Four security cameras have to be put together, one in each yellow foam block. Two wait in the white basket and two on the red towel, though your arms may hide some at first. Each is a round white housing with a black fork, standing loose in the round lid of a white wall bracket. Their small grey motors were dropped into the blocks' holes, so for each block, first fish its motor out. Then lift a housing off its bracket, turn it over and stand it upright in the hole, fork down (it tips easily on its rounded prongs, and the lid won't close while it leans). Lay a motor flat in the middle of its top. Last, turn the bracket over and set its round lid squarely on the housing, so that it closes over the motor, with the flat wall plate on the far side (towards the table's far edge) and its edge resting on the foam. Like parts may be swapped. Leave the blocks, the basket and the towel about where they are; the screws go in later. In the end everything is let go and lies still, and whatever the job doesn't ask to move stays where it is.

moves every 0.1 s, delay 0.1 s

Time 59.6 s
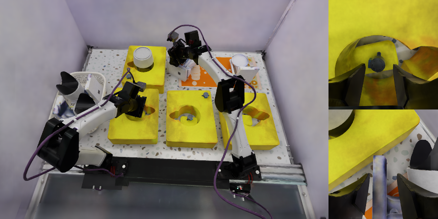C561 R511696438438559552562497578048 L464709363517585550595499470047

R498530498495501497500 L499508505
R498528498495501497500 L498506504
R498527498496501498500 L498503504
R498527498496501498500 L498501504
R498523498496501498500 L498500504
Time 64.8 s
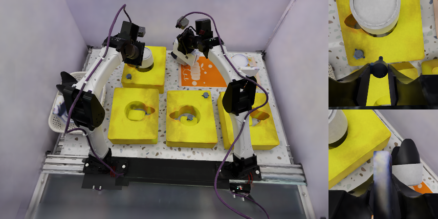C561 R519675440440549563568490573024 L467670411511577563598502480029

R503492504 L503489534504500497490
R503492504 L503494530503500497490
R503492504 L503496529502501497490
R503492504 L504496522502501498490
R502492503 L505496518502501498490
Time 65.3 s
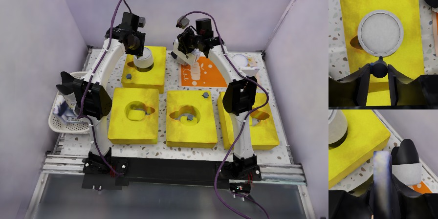C561 R520674440440549563568490573024 L467669425511574566598501482029

R500492502 L505496513
R498492501 L505494514503501498490
R497493501 L504494514503501498490
R497494500 L503496512502501498490
R498496500 L503493513503501498490
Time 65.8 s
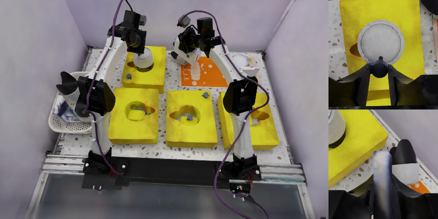C561 R521673441440548564568490572024 L468671429511574566598501482029

R498499500 L504493513503501497490
L504493511502501498490
L504493509502501498490
R499502500 L504494506
R499503500 L503495502
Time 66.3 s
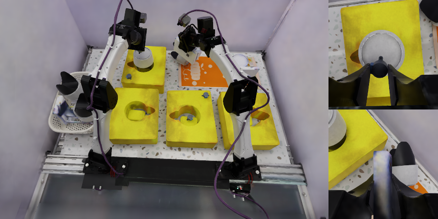C561 R521672441439547564568489572024 L469671434511573568598501483029

R499503500 L503494501
R499503500 L503493502
R499503500 L503493502
R500503500 L502494502
R500503500 L502497501
R500503500
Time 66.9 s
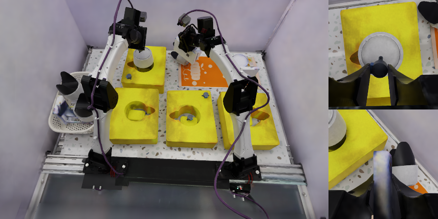C561 R521672441439547564568489572024 L469669434512572568598500482029

R500503500
R500503500
R500503500
R500502500
R500502500
R501502500 L500500503
R500502500 L500500505
R500502500 L500501508
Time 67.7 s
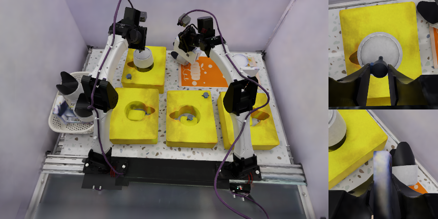C561 R521672441439547564568489572024 L469669434513572568598500482029

R500502500 L501503508
R500502500 L501507509
R500502500 L501510509
R500502500 L500513506
R500502500 L500514503
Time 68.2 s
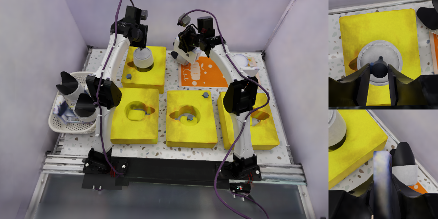C561 R521672441439547564568489572024 L470671439513571569598499482029

L499512500
L500513500
L500504500
R500502500 L500491502505500499490
L500487501506500498490
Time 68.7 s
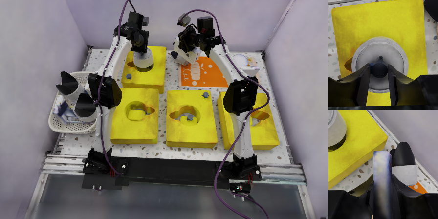C561 R521672441439547564568489572024 L470680439512575565598500482029

L500488500505500499490
L500490499504500499490
L500491499504500499490
L500492499503500499490
L499493498
